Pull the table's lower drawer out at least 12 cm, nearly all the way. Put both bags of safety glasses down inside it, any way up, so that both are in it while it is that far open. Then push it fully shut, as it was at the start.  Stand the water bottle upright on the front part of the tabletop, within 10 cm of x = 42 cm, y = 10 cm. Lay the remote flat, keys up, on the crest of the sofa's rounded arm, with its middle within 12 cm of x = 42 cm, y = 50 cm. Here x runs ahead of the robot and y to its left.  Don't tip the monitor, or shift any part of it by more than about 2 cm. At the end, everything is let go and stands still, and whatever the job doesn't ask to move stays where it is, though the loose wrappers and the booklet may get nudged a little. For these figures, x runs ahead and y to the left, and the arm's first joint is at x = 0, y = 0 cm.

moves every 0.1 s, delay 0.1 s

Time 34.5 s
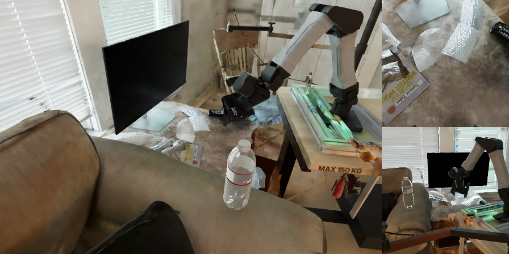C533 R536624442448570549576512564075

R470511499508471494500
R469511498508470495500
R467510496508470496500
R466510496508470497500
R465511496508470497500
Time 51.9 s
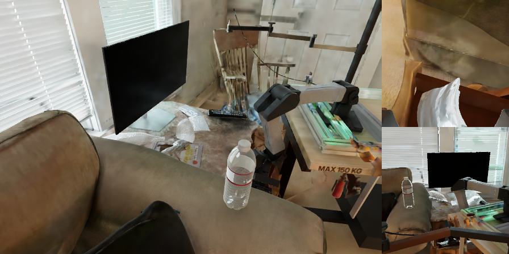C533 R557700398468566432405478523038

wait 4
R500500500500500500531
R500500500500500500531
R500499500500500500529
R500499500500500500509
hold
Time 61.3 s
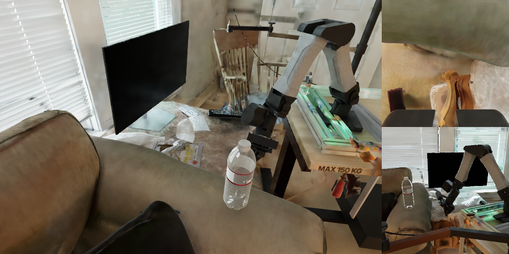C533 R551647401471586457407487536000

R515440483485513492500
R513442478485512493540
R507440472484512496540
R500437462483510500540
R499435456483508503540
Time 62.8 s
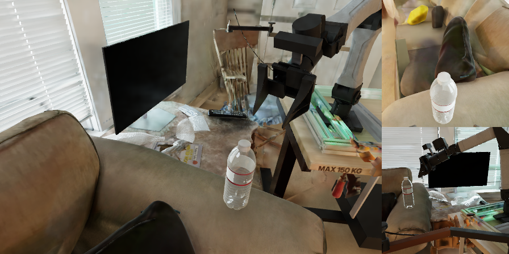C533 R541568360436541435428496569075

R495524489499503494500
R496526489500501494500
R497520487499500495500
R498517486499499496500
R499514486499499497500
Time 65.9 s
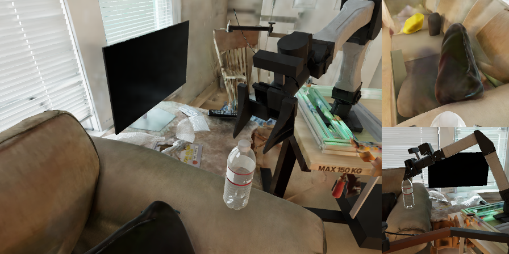C533 R527576344434540436431500572075

R492505495
R492506496
R493506496
R493507497
R495505498
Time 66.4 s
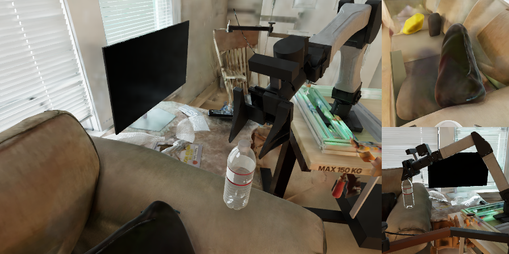C533 R525577342434540436431500572075

R497504500
R498503501
R498503501
R498503501
R498503502
R498502501
R499502501
hold
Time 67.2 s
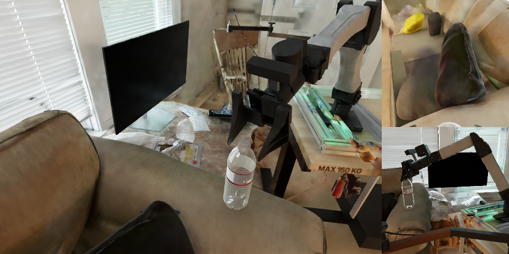C533 R524578341434540436431501572075

hold
hold
R499501501500500500460
R500501501500500500460
R500501501500500500460
R500501501500500500462
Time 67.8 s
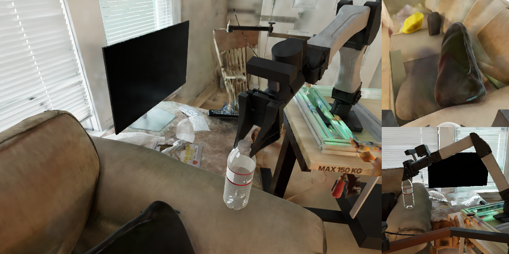C533 R524578341434540437431501572032

R500501501500500500475
R500501501500500500476
R500501500500500500477
R500501501500500500477
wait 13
R500494500500501500490
R500488500500502500490
R500477504500505500490
R500466507500507500490
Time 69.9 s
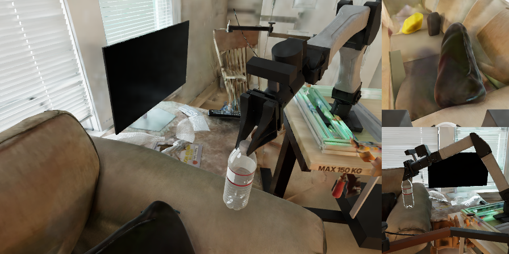C533 R524578341434541437431501573024

R500464520499508502490
R500462531497509504490
R501463533497508505490
R499466540496508505490
R497470546496509505490
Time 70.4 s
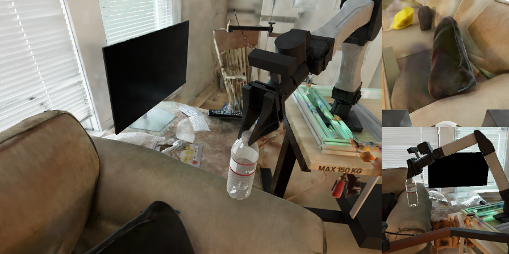C533 R526575348430544443437500578024

R498476550497510504490
R498477537497508504490
R499480535497507505490
R500484538497507505490
R501489546497508504490
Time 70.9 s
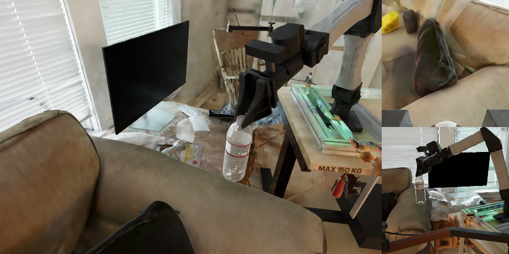C533 R525575364425542450445500583024

R499485537497507504490
R499487535497507504490
R500489534497507505490
R501493541497508504490
R500491534498506503490
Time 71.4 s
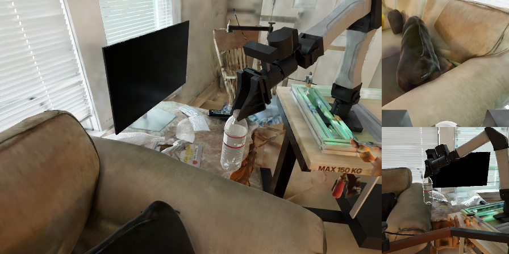C533 R526579379420541457453500588024

R499491534498506503490
R499490535497506505490
R500493541497507505490
R500491532498505504490
R501492530498505504490
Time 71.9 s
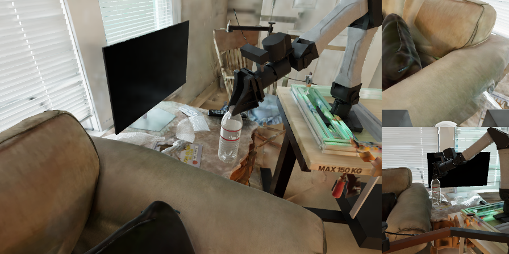C533 R525584395416541466463500593024

R501492531498504505490
R501495538498505504490
R500493530498504504490
R500493529498504504490
R500494530498504505490
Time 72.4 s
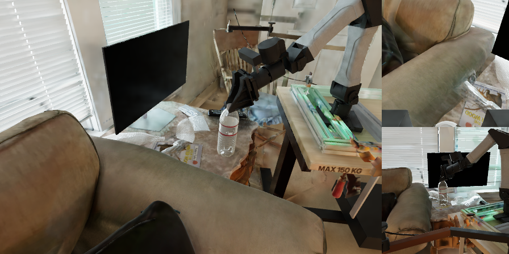C533 R525589407413541473471501596024

R500496538498505504490
R500494530499504504490
R501495528499503504490
R501496528499503505490
R502502536500505504490
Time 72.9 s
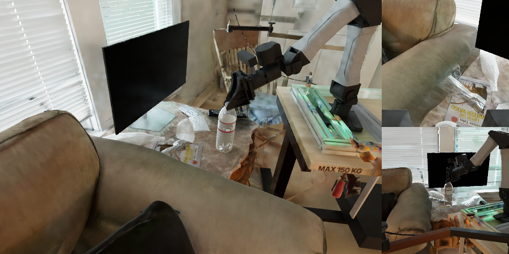C533 R526594421410539480479503598024

R502500528500504503490
R503505525500503503490
R504509526500503503490
R507518531500504502490
R506518524501503499490
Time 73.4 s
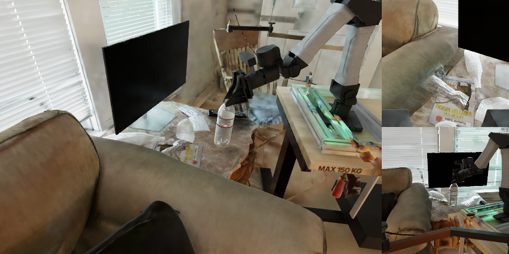C533 R527597434407535488488503599024

R506520519501502498490
R504515515501502500490
R504515517
R503513513501501500490
R501511508
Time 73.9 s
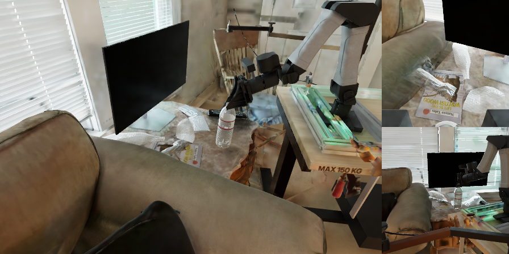C533 R530605442407536493494504600024

R500509504
R500510504500499500490
R500508504
R499507503
R498505502
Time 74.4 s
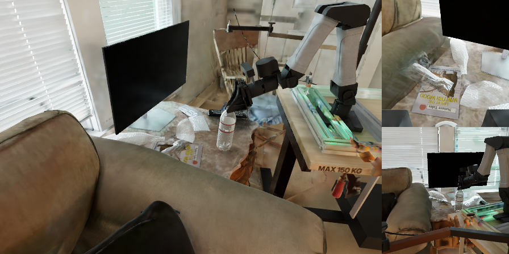C533 R531610444407536494495504600024

R498507501
R499508502
R499506502
R499503502
R499502502
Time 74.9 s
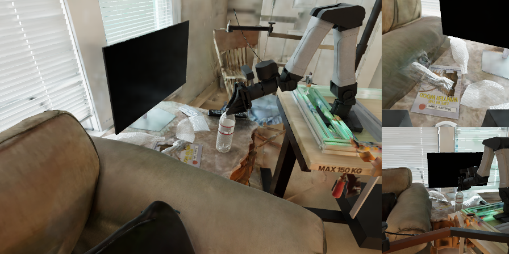C533 R530612444407535493494504600024

R500502502
R500502502
R500502502
R500502501
R500502501
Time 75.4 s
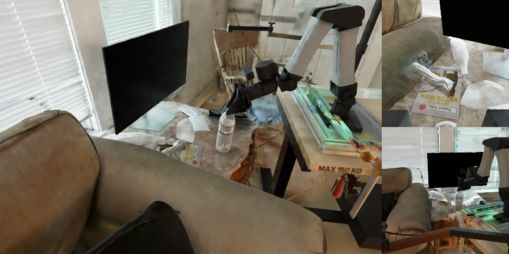C533 R530612444407535493494504600024

R500502501
hold
hold
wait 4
R500501501501501499540
R500501501501501499540
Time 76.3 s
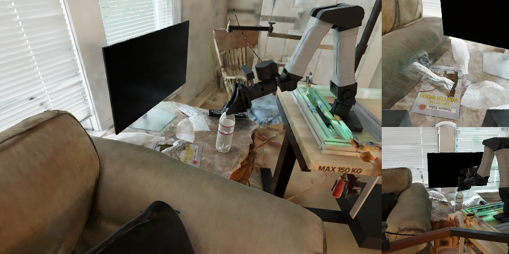C533 R530612444407535492493504600026

R499501501500501500540
R496493500500500503525
R496491500500500503505
R497492499
R497492500
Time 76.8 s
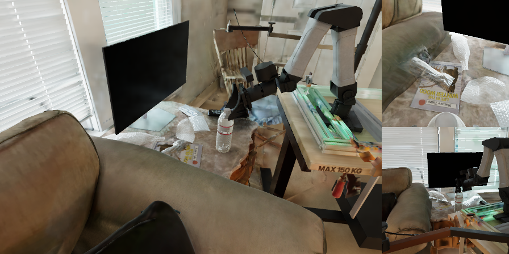C533 R531615444408538492493503600073

R497492500
R497493500
R499488500
R501484500
R506476500
R510473500
R516471501
R522473502
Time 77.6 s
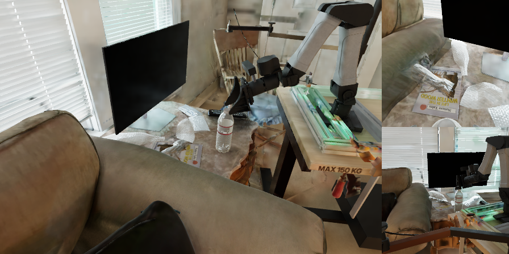C533 R532606444407535492493503600073

R524479502
R522483501
R515493500
R510502499
R508508499
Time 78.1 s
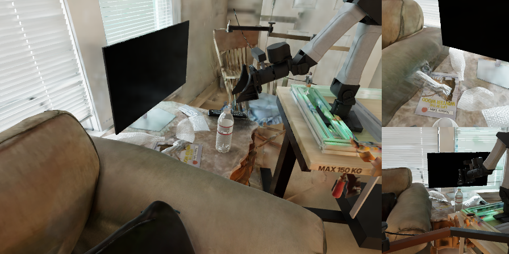C533 R537596445406533494494503600073

R508509499499499497500
R508509499499499497500
R508509499499499497500
R506507498
R503503498
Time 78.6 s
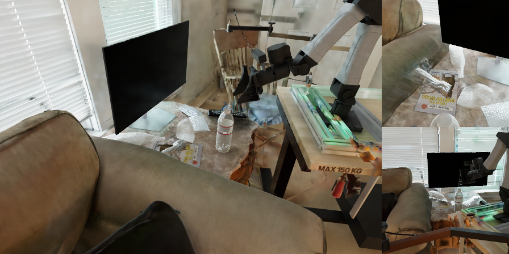C533 R539598445407535494495503600073

R501500498
hold
hold
hold
hold
